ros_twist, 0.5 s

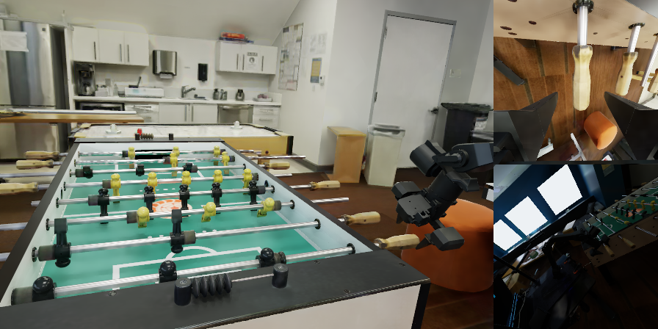R 409 -257 113, 38 -24 -89, 76 -47 45, 74. Camera 271 600 456, 59 -77 -25, -78 -62 6

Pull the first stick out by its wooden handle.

twist: {linear: {x: 0.006, y: -0.021, z: -0.028}, angular: {x: 0.00, y: 0.01, z: -0.01}}
gripper: {position: 0.063}
